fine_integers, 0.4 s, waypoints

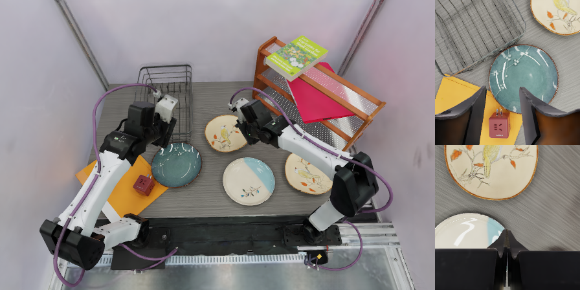R 334 -94 173, 60 24 -76, 54 -82 17, 0. L 296 206 263, 74 -23 -64, -43 -88 -18, 40. Camera -194 16 980, 52 1 -85, -2 -100 -2
33395,-9396,17296,-27664,-9266,-10697,0,29642,20598,26290,27158,-7502,13251,3950

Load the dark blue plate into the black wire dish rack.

34920,-2362,16911,-27637,-8948,-10761,0,25304,19423,22499,28466,-11628,13785,3915
